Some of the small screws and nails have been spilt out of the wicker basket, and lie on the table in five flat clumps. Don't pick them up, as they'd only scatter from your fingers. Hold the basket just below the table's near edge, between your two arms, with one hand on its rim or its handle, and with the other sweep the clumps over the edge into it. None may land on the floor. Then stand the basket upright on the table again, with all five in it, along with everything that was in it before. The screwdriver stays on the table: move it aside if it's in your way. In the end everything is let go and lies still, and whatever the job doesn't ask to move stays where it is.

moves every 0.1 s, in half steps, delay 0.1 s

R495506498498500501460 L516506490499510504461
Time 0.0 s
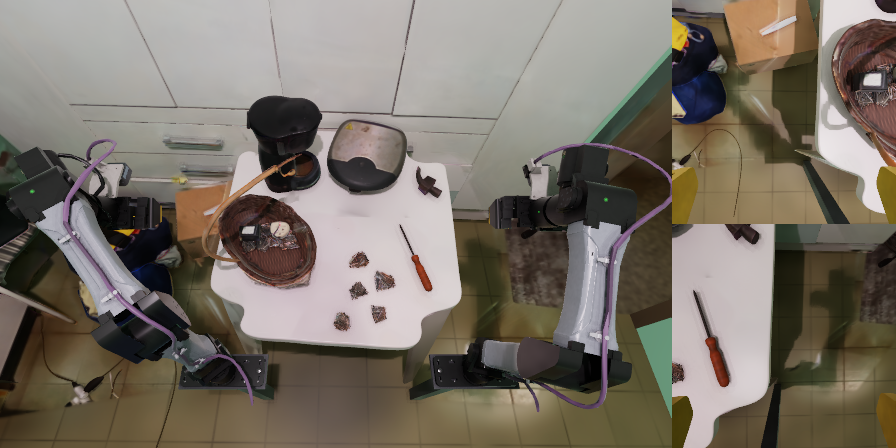C561 R600667348500589545600500500093 L393668347503589545600496501093

R490512495496502501460 L530510483497518510461
R480526490492504501460 L563522461496540518480
R469532485492506501470 L591518445500558530500
R460540478490510501481 L605522430502572537500
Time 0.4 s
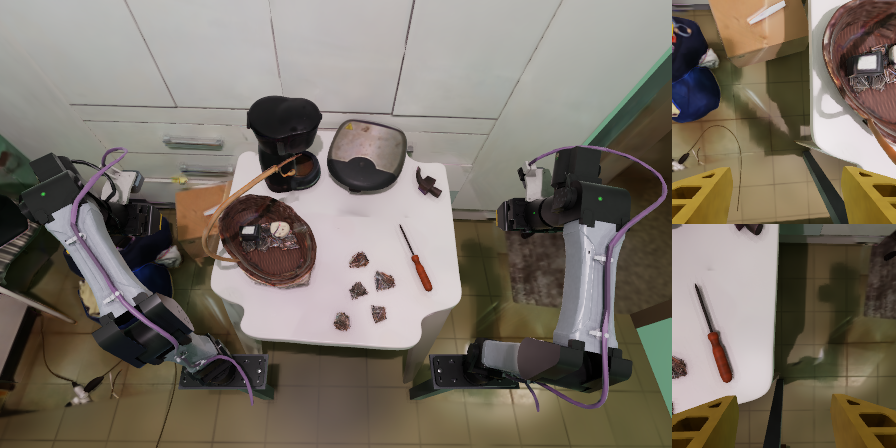C561 R597672347498592539600502500030 L401675343507592539599498487054

R457542475490514501495 L604524428506578542500
R453548474489518500500 L592534430506578542500
R451554475487520500500 L584542432506578540500
R451558475487522500500 L575546436509580539500
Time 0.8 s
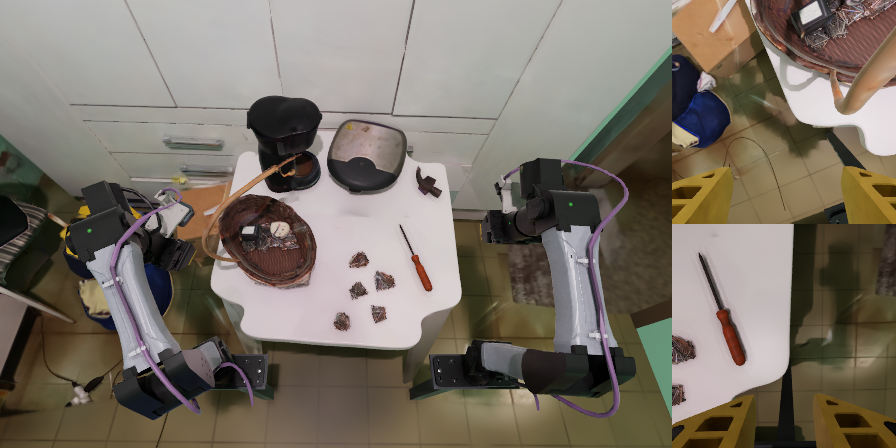C561 R588682342498596529600502498026 L419681331507592538585514449054

R453558476487524500500 L569548438511580537500
R453558474487524500500 L562552448512580534500
R451558475487524500500 L559554458513580531500
R451558475485524501500 L557556476514580529500
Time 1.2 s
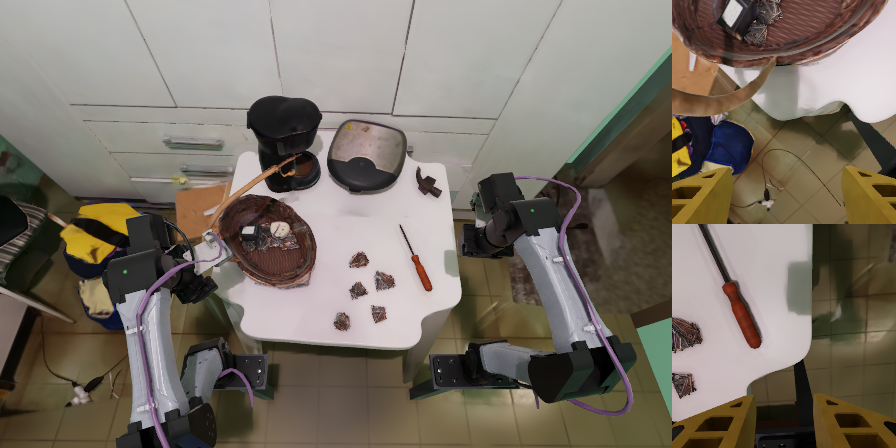C561 R579693337499598518600502492026 L432691320510592537554526420054

R449560475485526501500 L555556487516580528500
R450564477484526502500 L554554504519580525500
R447570476481524500500 L555554517521578524500
R450568477481524500500 L553556537525576523500
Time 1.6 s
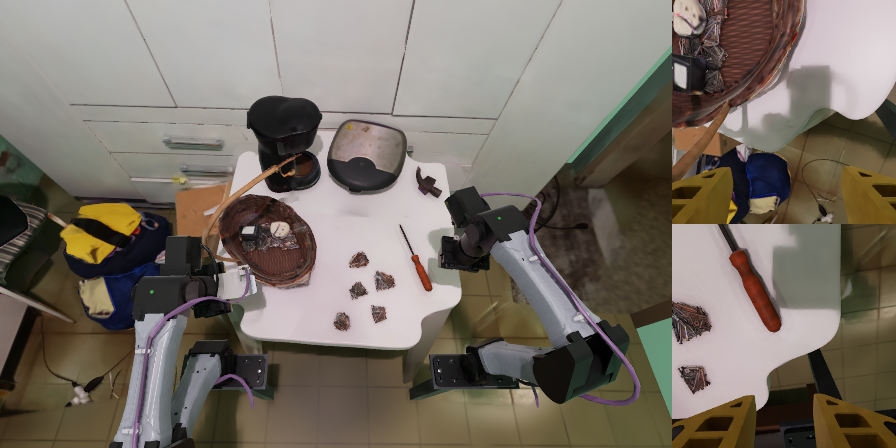C561 R570703332500600509599501484026 L442702317517592535512534407054

R450562477484522502500 L555556553527576522500
R457552479486520503500 L541562581529570524500
R461544480487518505500 L531564606529566524500
R471532483489514504500 L515548598527548518500
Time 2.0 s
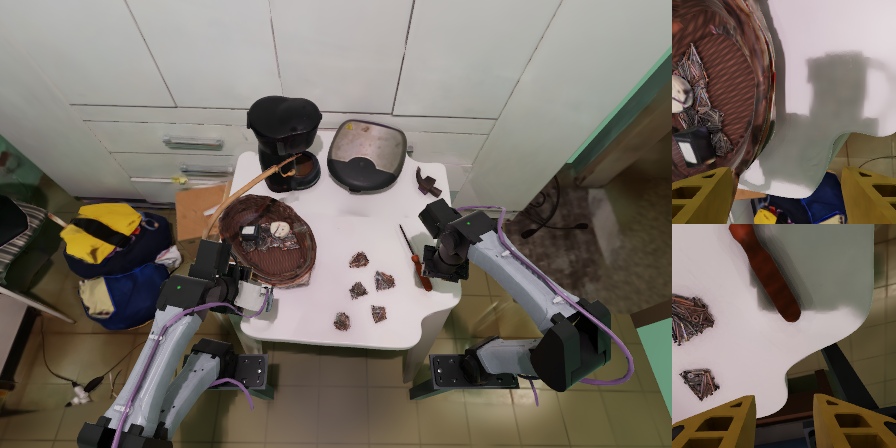C561 R564711330501600503598499478026 L449713323521592534478538410054

R476526485491510503500 L508526582528536514500
R485516488492508501500 L505500556525522506500
R492510488492506501500 L501490534520514503500
R496506489494504500500 L500492517511508502500
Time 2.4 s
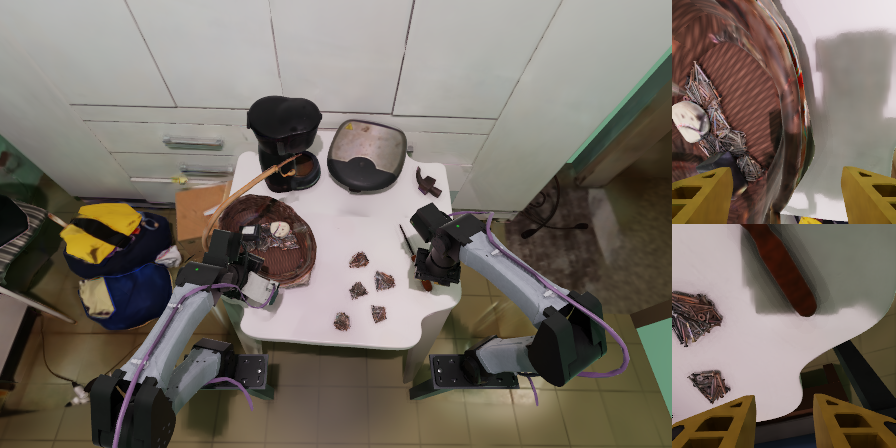C561 R560715329500600501596500473026 L451719334521590538460544419054

R498504488494502500500 L498496507505504502500
R498504488494502500500 L498498505
R500504487493502498500
R500504489493500498500
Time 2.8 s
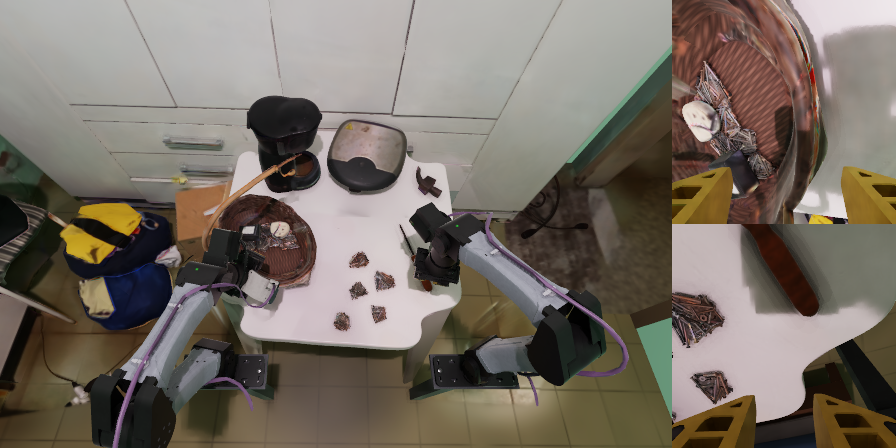C561 R560715329499600501596501472026 L451719334521589539458545421054

R500504489495500498500
R503502490
R504500492
R506500492
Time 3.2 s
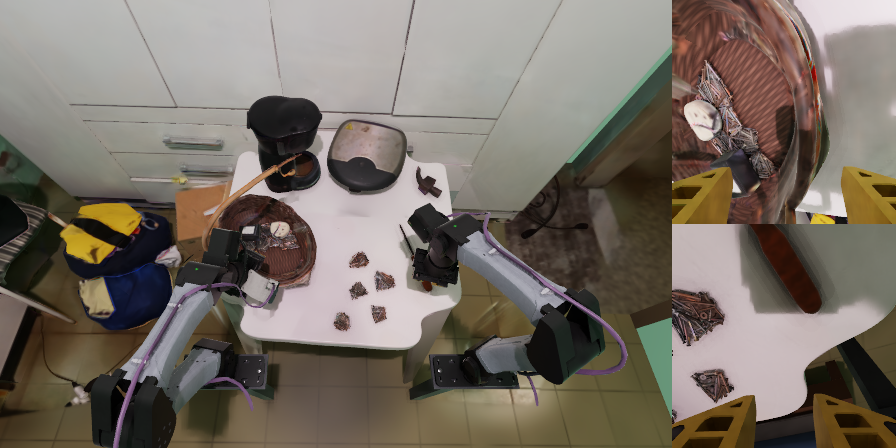C561 R560715329499600500596501473026 L451719335521589540458545421054

R504500494
R504500494
R503500497
hold
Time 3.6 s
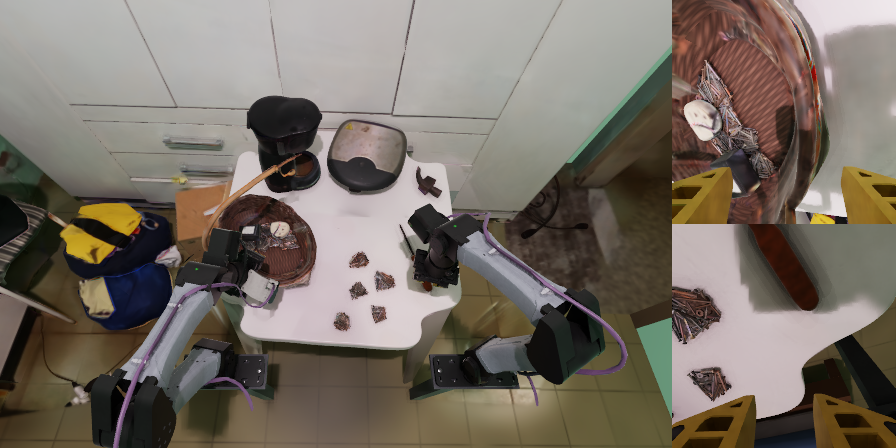C561 R560715328500600499596500472026 L451719335521589540458545421054

hold
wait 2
L495514504
L492528507
L490550514499502498500
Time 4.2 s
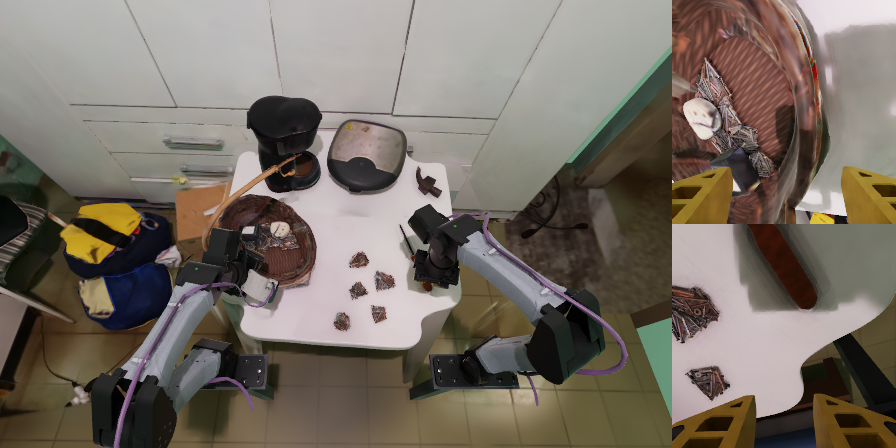C561 R560715328500600498596499472026 L450720335520589540459545421054

L494562519
L507560525503506497500
L522554533507508495500
L526540533508508493500
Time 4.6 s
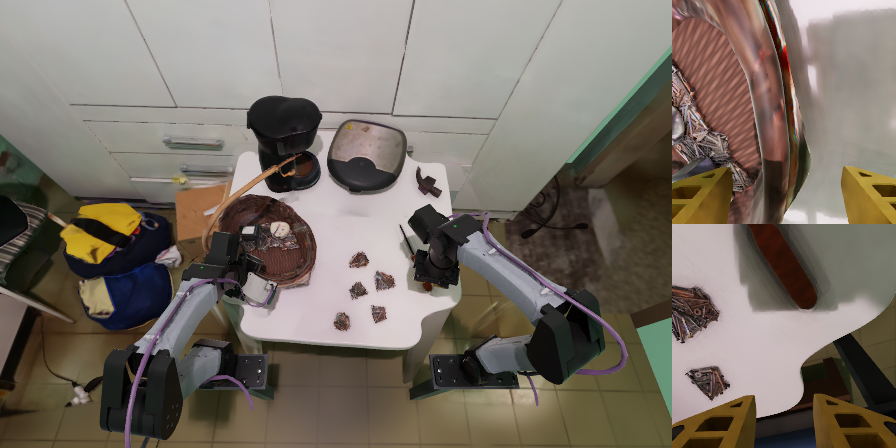C561 R560715328500600498596499472026 L447730337518591537459541419054

L526532531508506493500
L525514523508506493500
L522504514506506494500
L518500504504506494500
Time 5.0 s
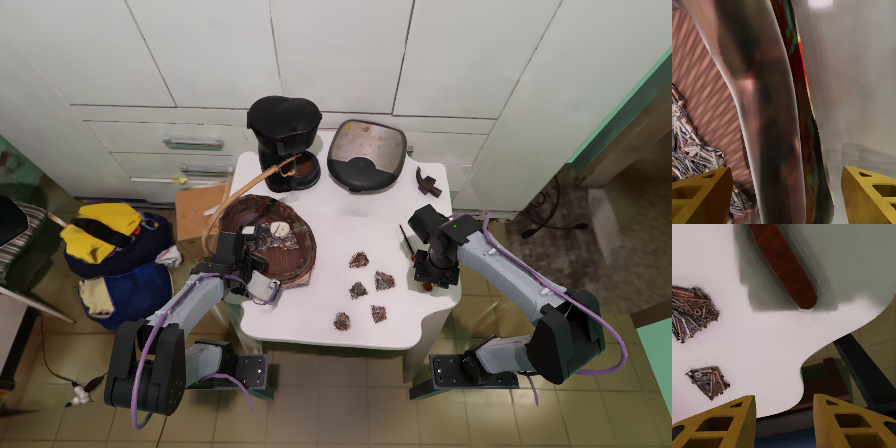C561 R560715328500600498596499472026 L448735341519590539458544420054

L516502498502504495500
L515504495501504496500
L516504492498504494500
L513502493498504494500
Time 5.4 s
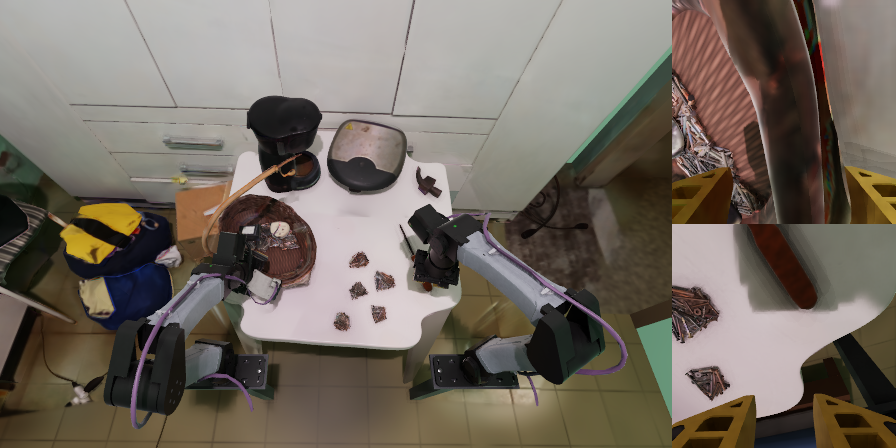C561 R560715328500600498596499472026 L449735342519589541457545422054

L509500495
L507500495
L505500496
hold
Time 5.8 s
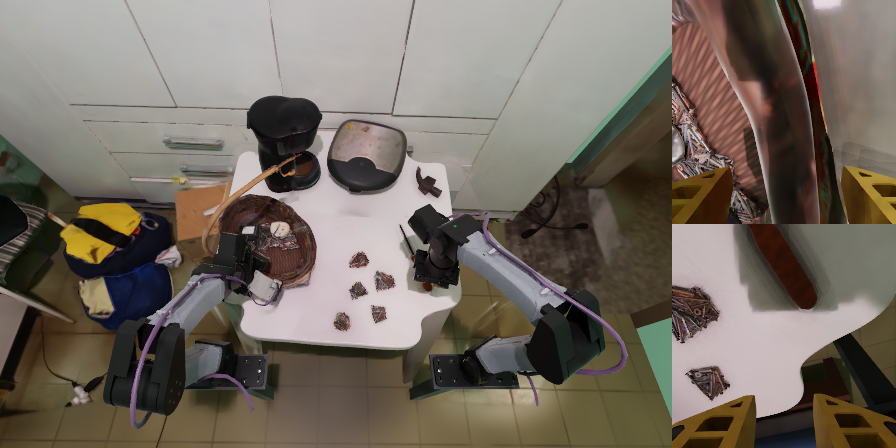C561 R560715328500600498596499472026 L450736341522589540457545422054

hold
hold
hold
L500498500501498502460
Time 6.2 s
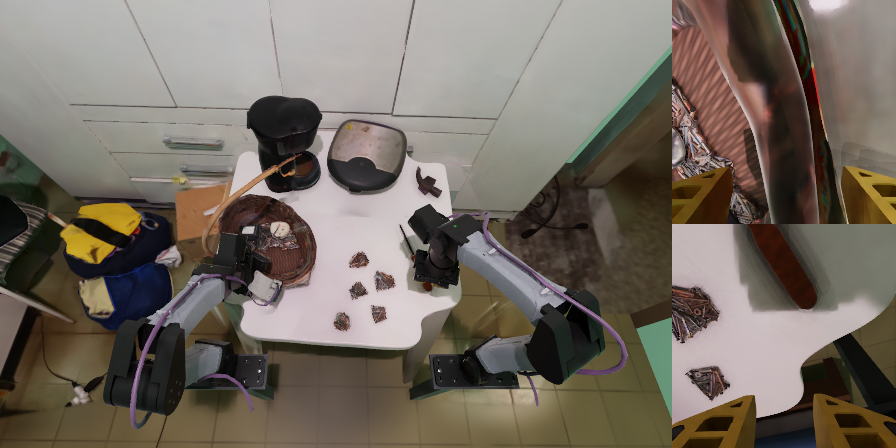C561 R560715328500600498596499472026 L450736341522589540457545422054

L500498500501500502460
L498498501501500502465
L496496506503498501484
L496494506503498501487
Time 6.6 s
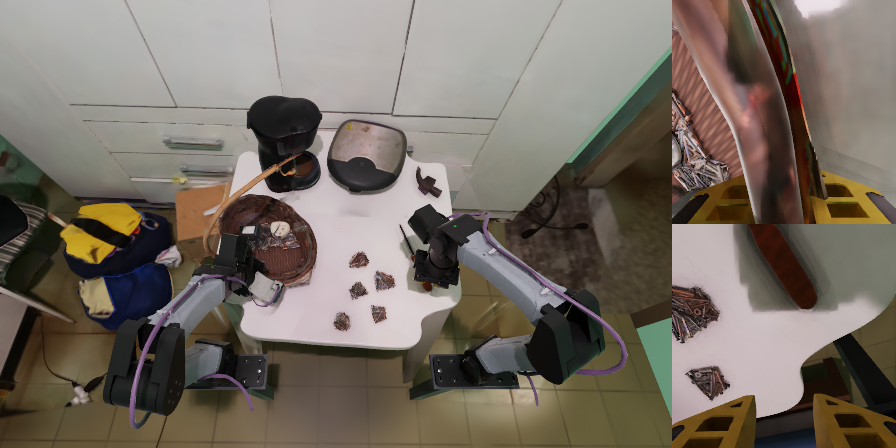C561 R560715328500600498596499472026 L451736340522590539457545421013

L496494506503498501487
L496494506503498501487
L496480506
L498464505
L501440502505500502490
L503416503505500502490
L515414495509504501490
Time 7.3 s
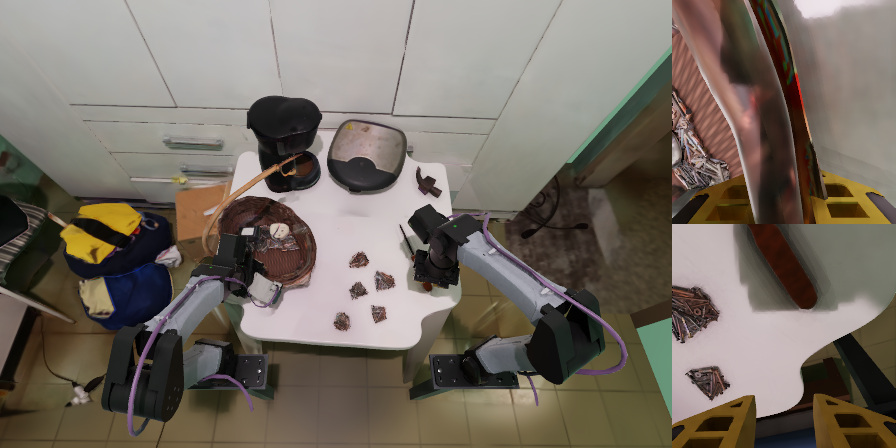C561 R560715328500600498596499472026 L450734338521591536457542420013

L530414494515508501490
L549428483521514499490
L564434476527516497490
L570442471528516495490
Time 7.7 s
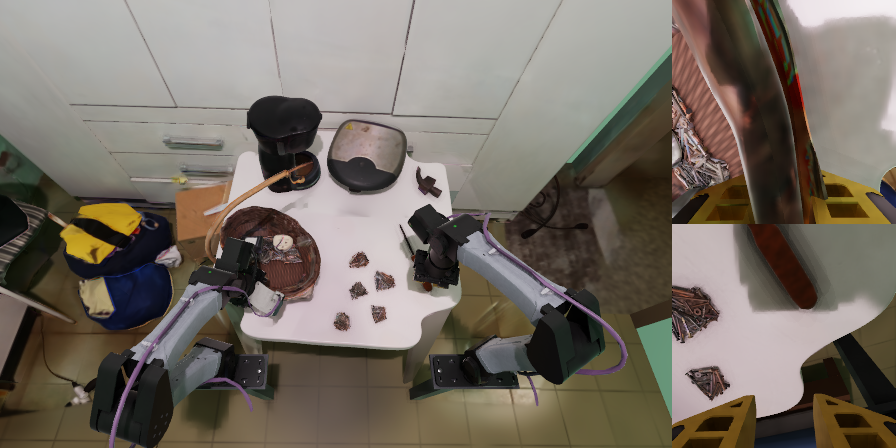C561 R560715328500600498596499472026 L455729326521594528450535421013

L570452465527514493490
L562464466523510494490
L555468468521504495490
L553468477523500492490
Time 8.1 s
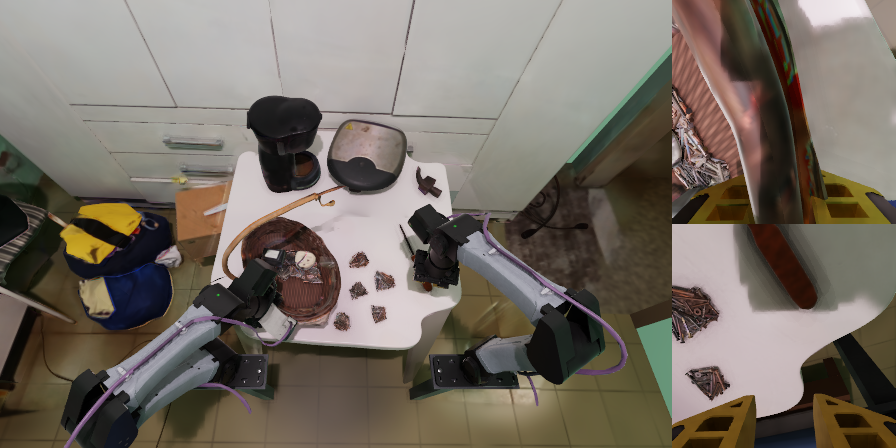C561 R560715328500600498596499472026 L466727312526593525439536430013

L557464482524498490490
L563462486526498489490
L567460485527498486490
L571460486526496484490
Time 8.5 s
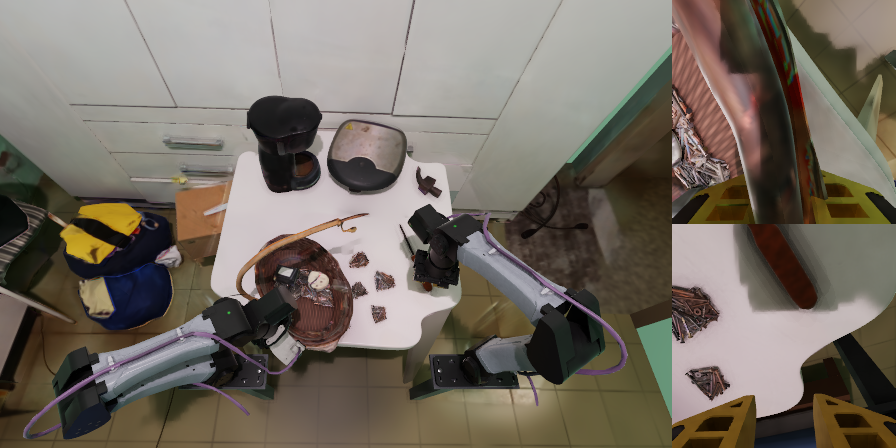C561 R560715328500600498596499472026 L471728302526594522432534435013

L574460487526494484490
L570456501526492483490
L570450512526490478490
L561450523524490477490
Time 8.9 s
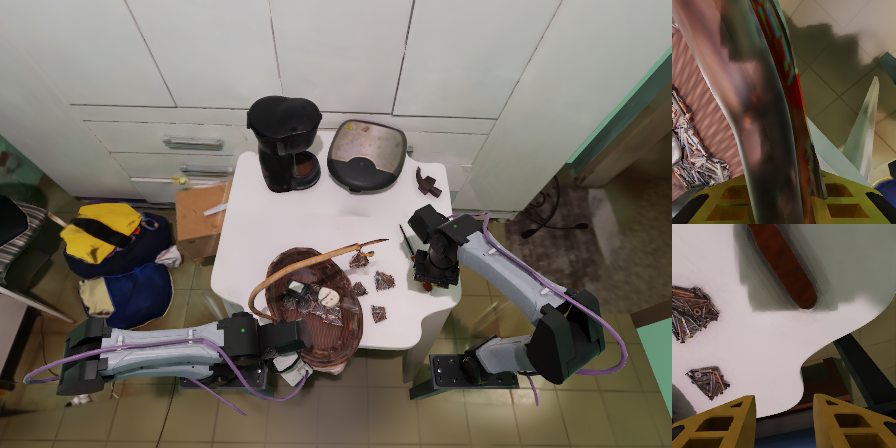C561 R560715328500600498596499472026 L476729293524595522428533439013

L555450531524490477490
L553448537524492477490
L551448537524494479490
L551448537524494479490
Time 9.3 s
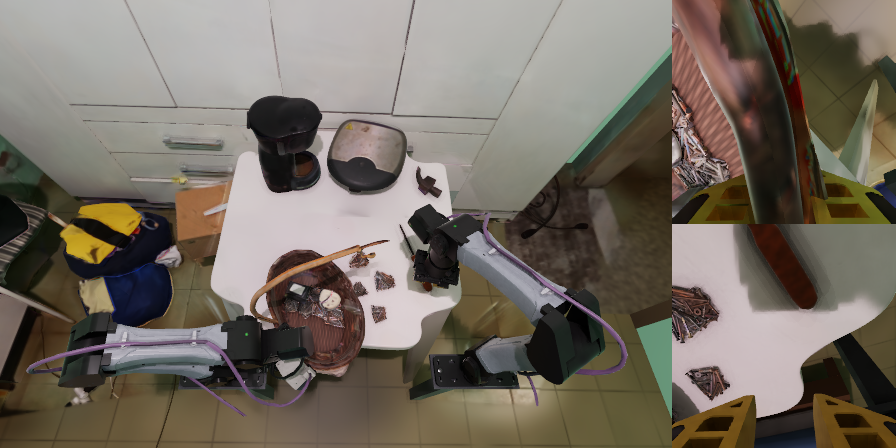C561 R560715328500600498596499472026 L477729292524594522429533438013

L551448537524494479490
L547452539524496479490
L538460535523496481490
L526474531521496486490
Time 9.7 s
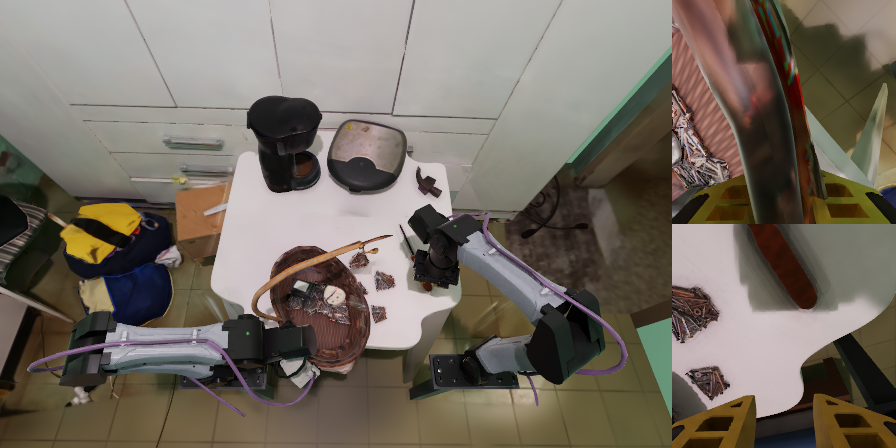C561 R560715328500600498596499472026 L481725293528592525431538438013

L512484523514496493490
L505490515511498496490
L503494509506500498490
L502496506
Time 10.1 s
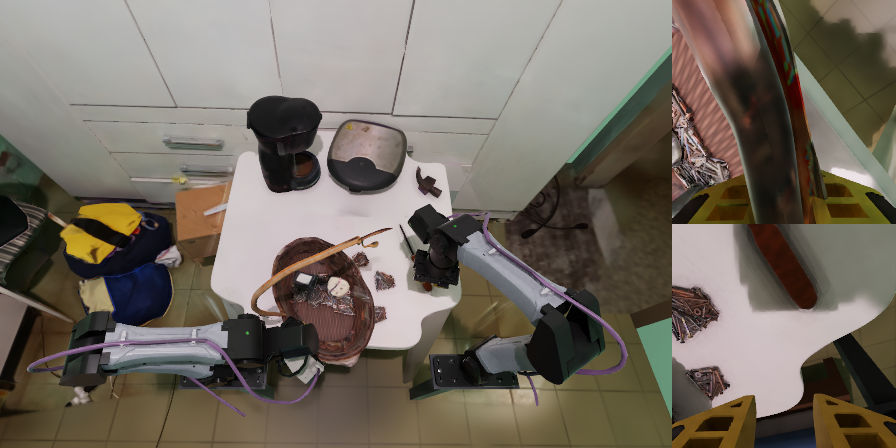C561 R560715328500600498596499472026 L483723296531589532434545439013

hold
hold
hold
hold
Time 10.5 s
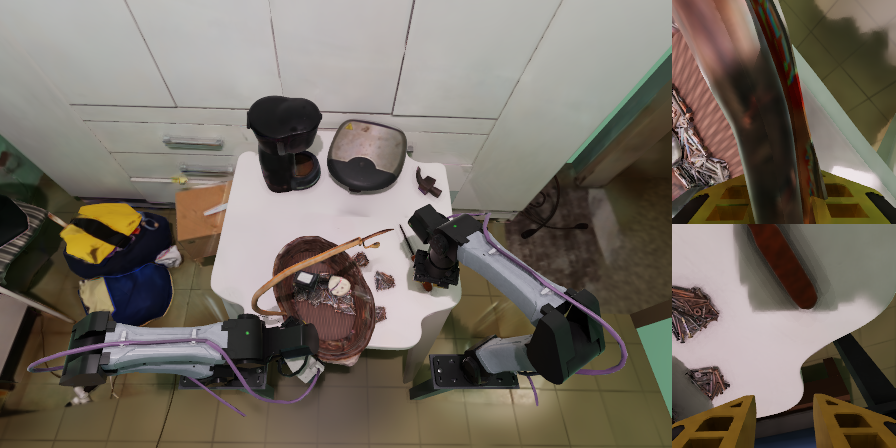C561 R560715328500600498596499472026 L483723296532589532433545441013

hold
L502500482500504500490
L505500465500508500490
L509502433500514500490
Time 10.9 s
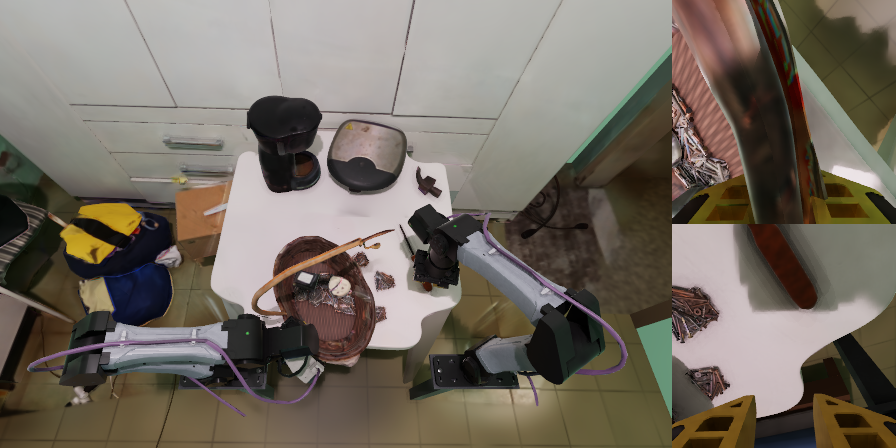C561 R560715328500600498596499472026 L484723295533589533432546443013

L507504411498516501490
R497502499 L506508396499516503490
R492504496 L501514394500514506490
R487506494500502500500 L498518391501512510490
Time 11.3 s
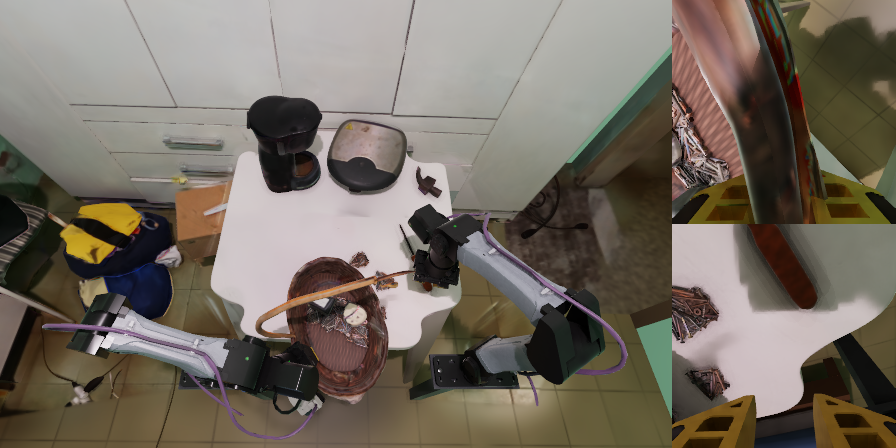C561 R560715328500600498596499473026 L488722278541588525425548455013

R481508494 L499520388505512509490
R474512492501506502500 L505518386506514506490
R470514493501508502500 L508516385508516504490
R463518492501510502500 L511516392509516501490
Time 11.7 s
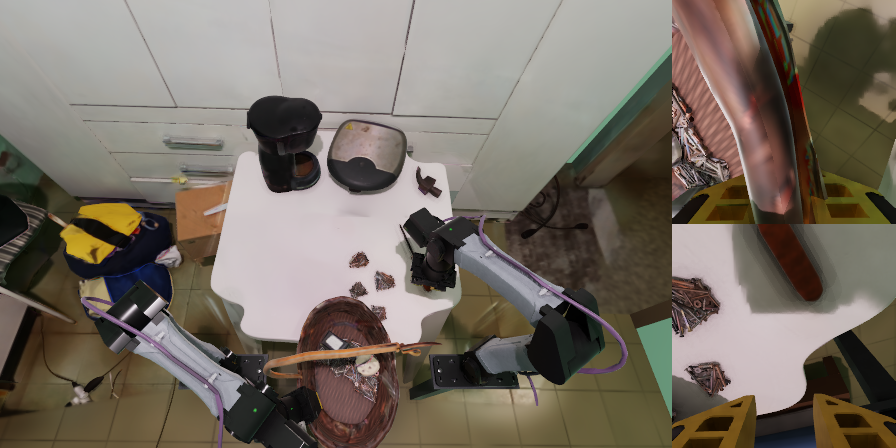C561 R558716326501600498596499473026 L490723255543589516417545467013

R459520491501512502500 L512518402511516502490
R454526489500514500500 L509532429513512502490
R454530489500516500500 L503544454514510504490
R451532487500516500500 L495576487517504505490
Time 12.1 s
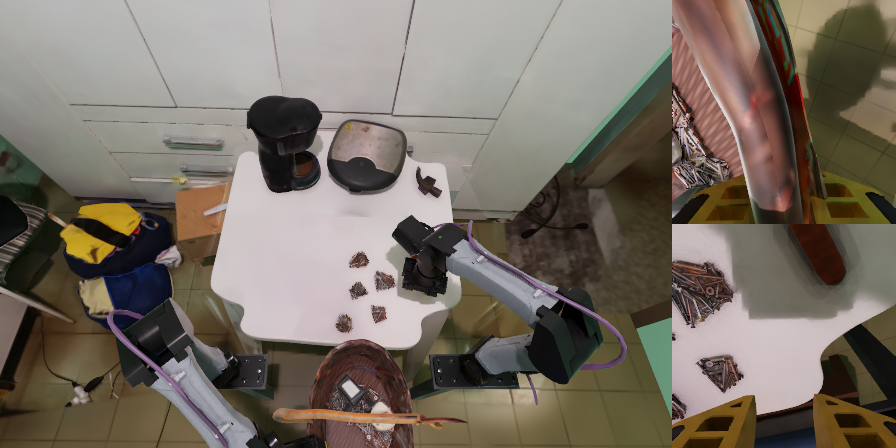C561 R552719323500600498595499470026 L495725233547588506414547478013

R449532488500516500500 L490602508519500506490
R447532489500518500500 L486634522519498506490
R447534487500518500500 L478658533520498508490
R447532487501518502500 L471666544520498508490
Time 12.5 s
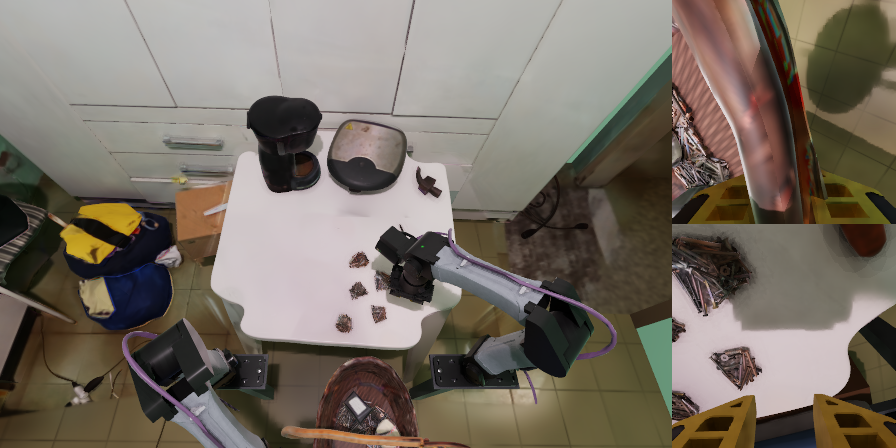C561 R544722320501600498594499466026 L497739229547588506414547480013

R449532486501518502500 L473660543517496507490
R451530487500516500500 L478630552514498504490
R456530488500516500500 L481604562511498502490
R461526490500514500500 L482570589511498502490
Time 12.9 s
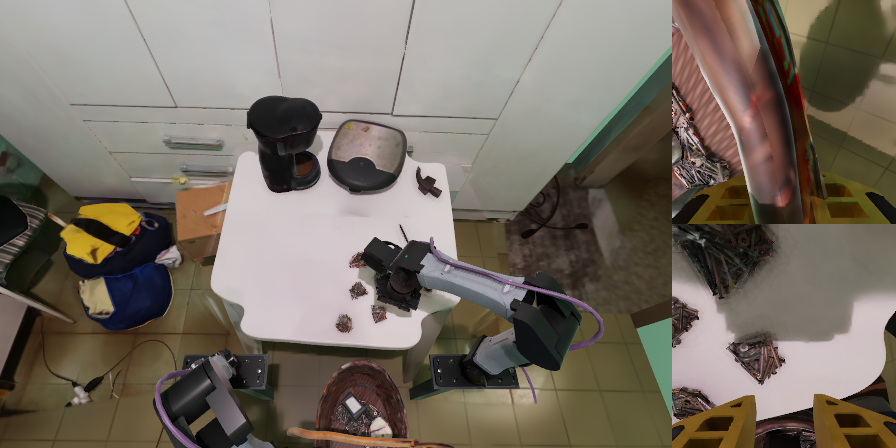C561 R538726317500600498592499462026 L496758230546589507413546481013

R462522494501514502500 L481552615515498505490
R467520497500512500500 L474540632518498509490
R469518496500510500500 L467534635517502513490
R472514499500508500500 L462526611515504514490
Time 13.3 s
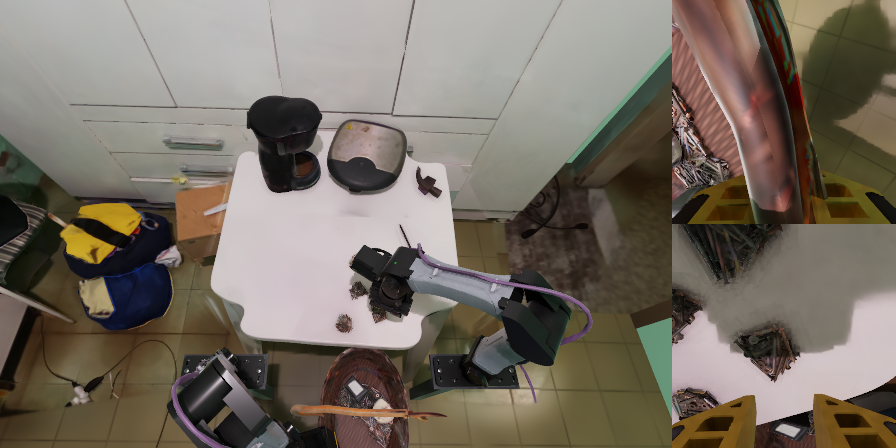C561 R534729315501600498590498457026 L499764245548587511416549478013

R475508500501506502500 L465516582510508511490
R478506503501506502500 L468510547505510509490
R480504505 L469508526503510508490
R481504507 L465510516503508509490
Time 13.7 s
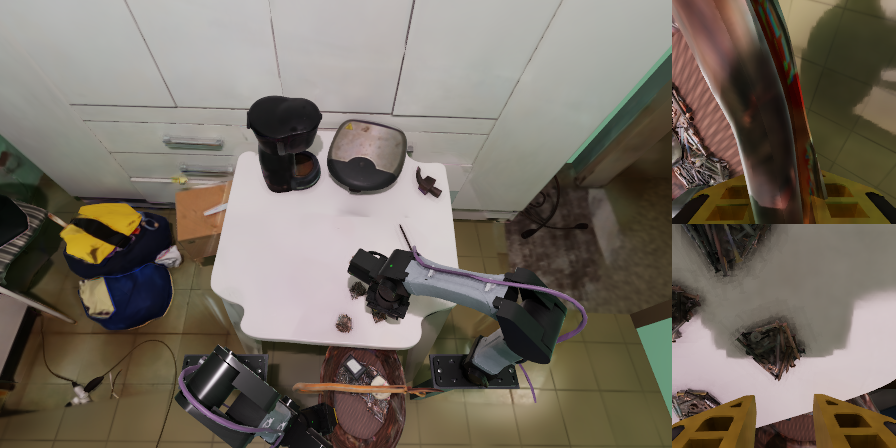C561 R533730314501600498590498456026 L499764253548587512415549480013

R483502506 L462512520503506509490
R483502506 L459512523504504511490
R485502505 L460512525504502511490
R489500504 L466512523504500511490
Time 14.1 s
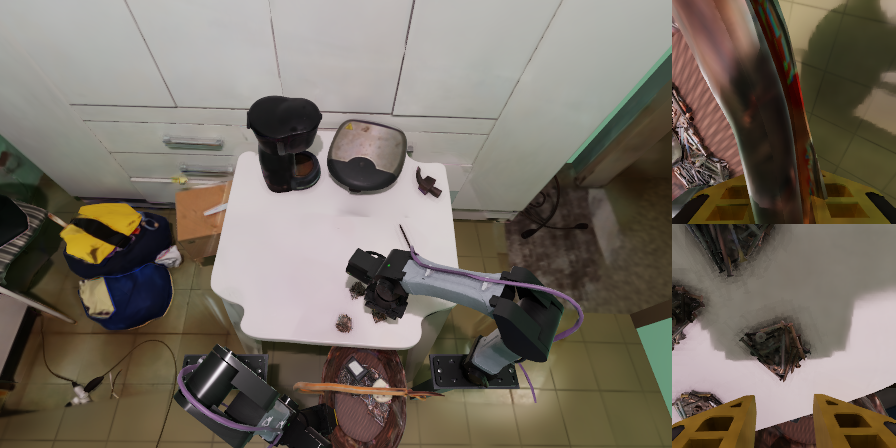C561 R532730314501600498589498455026 L498764253548587511415549482013

R494500502 L474512516503500509490
L481510511503500508490
L486508507502500506490
L489506506
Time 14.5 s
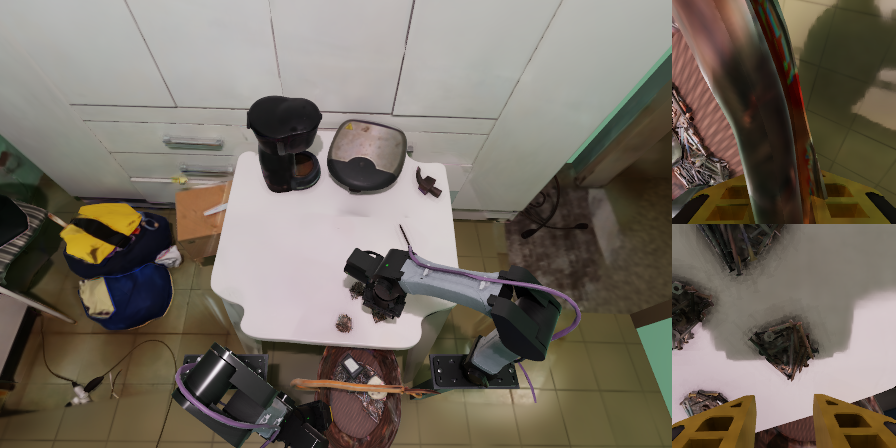C561 R531730315500600498589499454026 L495765255545588511413547482013

L493504505
L493504505
L495504504
L495502504
L497502503
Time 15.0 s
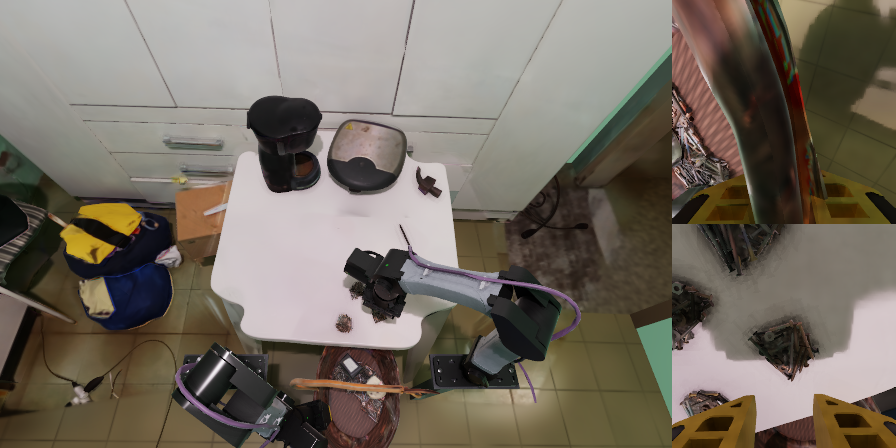C561 R531730315500600498589499454026 L495765255545589511413546482013

hold
hold
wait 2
R518518521500518500500
R535538545500536500500
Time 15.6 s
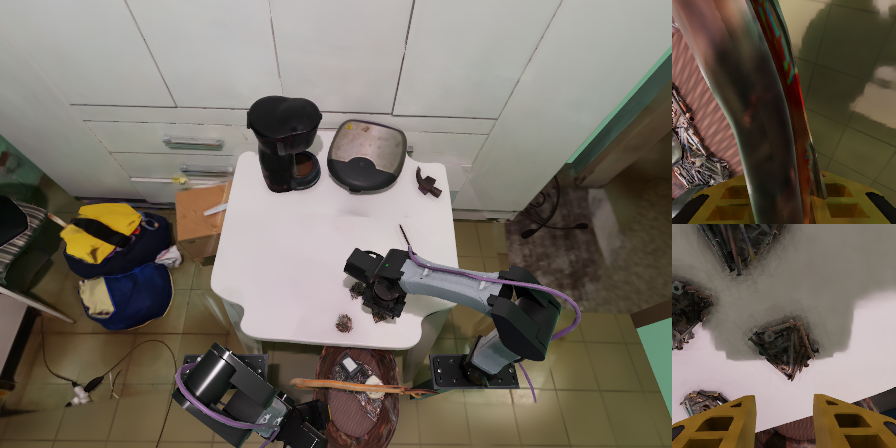C561 R531730315500600498589499454026 L495765255544589512413546482013

R543552551500534500500
R548560547499522498500
R531552527501508497500
R520542521
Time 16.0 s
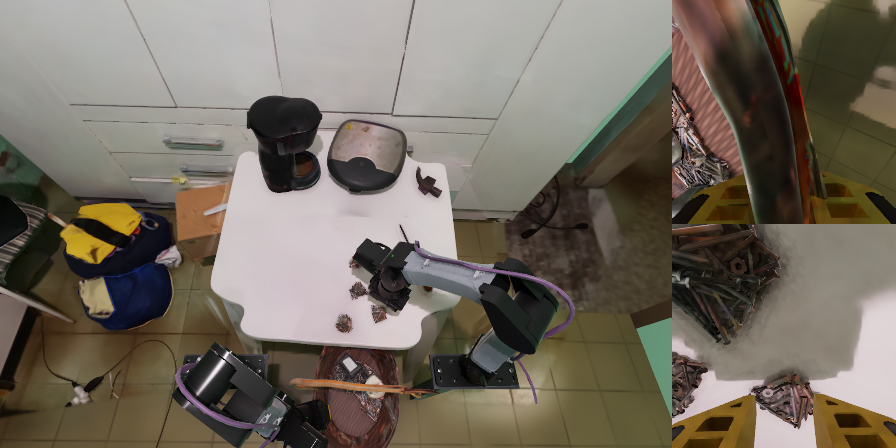C561 R536737322500600498581499441026 L495765255544589512413546482013

R515534512
R515530507
R515528501
R516528498
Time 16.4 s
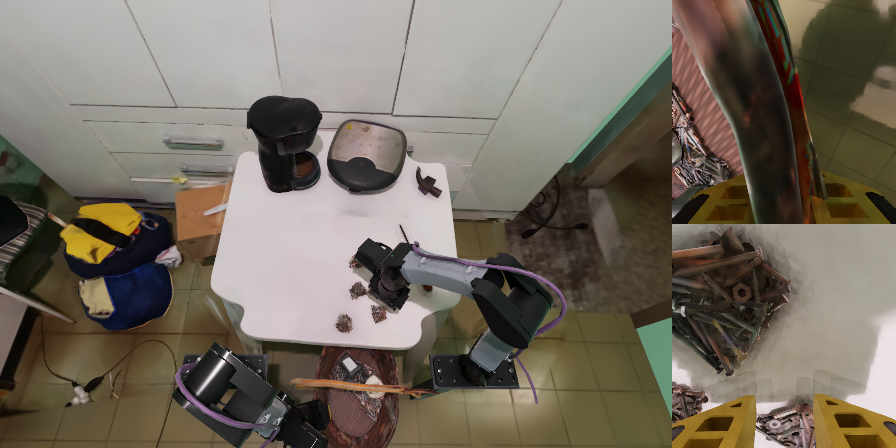C561 R536741324498600499581500441026 L495765255544589512413546482013

R518522498
R518516498
R516512498
R518512498
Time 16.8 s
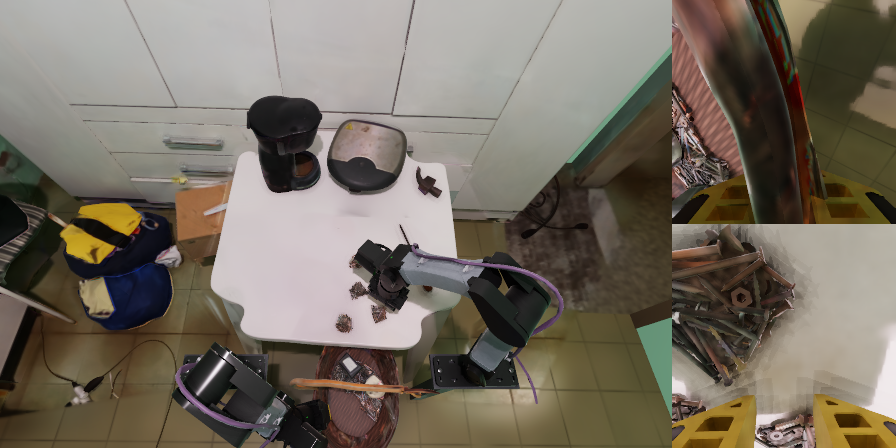C561 R536742324498600499581501441026 L495765255544589512413546482013

R518512496
R518510498
R513506500
R508502504
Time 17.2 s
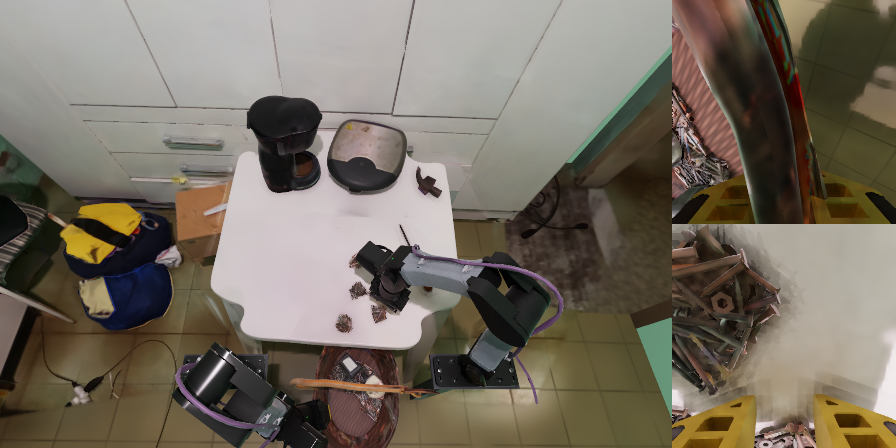C561 R537743323499600498581499441026 L495765255544589512413546482013

R505502502
R505502502
R505502502
R503502503
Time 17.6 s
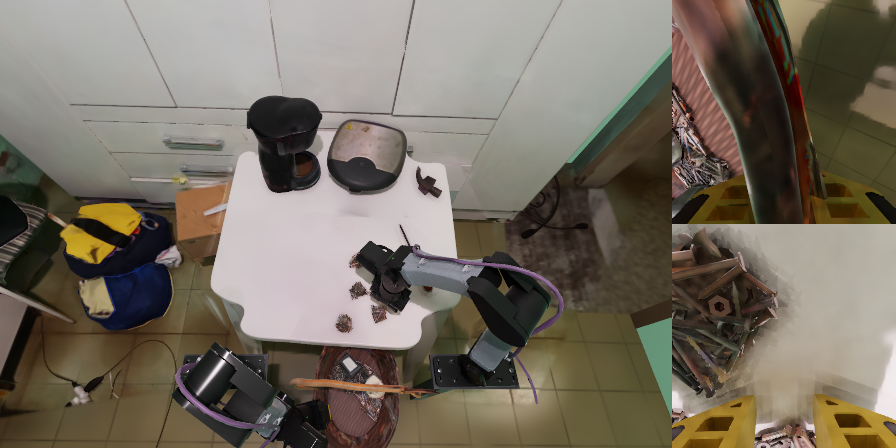C561 R537743323499600498581499442026 L495765255544589512413546482013

R503502503
R503502503
R504502501
R503502501
R503502501
R503502501
R503506501
R503510501
R503510501
R504508501
R504508501
R506508500
R506508500
R504508501
R504510501
R506508500
R506508500
R506508500
R506510500
R506508500
R506508500
R503504497
R502498493
R495498487
R490496482
R482496472
R476496462500500500500
R462496441497496503500
R450496424492494507500
